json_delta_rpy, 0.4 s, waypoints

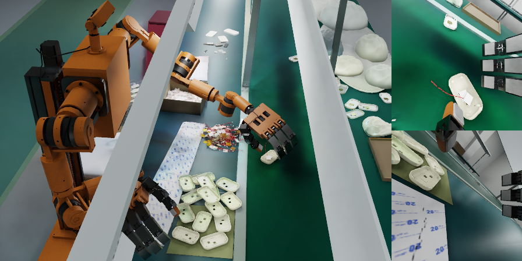R 330 -432 100, 79 -1 -61, 29 89 35, 114, tips -129 -30 147, -226 -162 111, -204 -195 108, -177 -221 95. L 692 119 45, 19 35 -92, 98 -11 16, 72, tips -131 53 134, -164 135 128, -140 162 127, -114 187 116. Camera 548 -1558 1271, -9 82 -56, 99 11 0

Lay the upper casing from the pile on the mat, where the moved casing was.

{"right": {"rotation": {"roll": 0.1, "pitch": 0.0, "yaw": 0.0}, "thumb": {"thumb_x": 0.1, "thumb_y": 0.3, "thumb_z": 0.2}, "index": {"index_x": 0.1, "index_y": 0.1, "index_z": 0.1}, "middle": {"middle_x": 0.2, "middle_y": 0.1, "middle_z": 0.2}, "ring": {"ring_x": 0.3, "ring_y": 0.2, "ring_z": 0.2}}, "left": {"position": {"x": -29.1, "y": -16.1, "z": 28.2}, "rotation": {"roll": -0.3, "pitch": 0.1, "yaw": 2.5}, "grip": 0.62, "thumb": {"thumb_x": 0.0, "thumb_y": -0.6, "thumb_z": 0.4}, "index": {"index_x": -4.9, "index_y": 4.2, "index_z": -1.2}, "middle": {"middle_x": -4.9, "middle_y": 4.5, "middle_z": -1.2}, "ring": {"ring_x": -4.5, "ring_y": 4.5, "ring_z": -1.2}}}
